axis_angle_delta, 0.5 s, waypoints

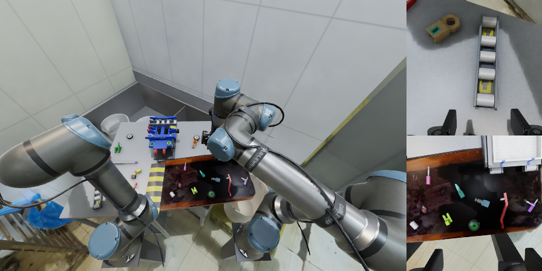R 320 -144 359, 0 -1 -100, 0 -100 1, 88. L 372 546 94, -47 -13 -88, -37 93 6, 62. Camera -92 -51 951, 63 -4 -77, -4 -100 2

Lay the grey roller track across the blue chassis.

right position: 0.0 0.0 -0.1; rotation: 0.69 -0.64 0.34 0.1
left position: -0.1 1.0 -2.8; rotation: -0.50 0.02 -0.86 6.5; gripper: 6.2
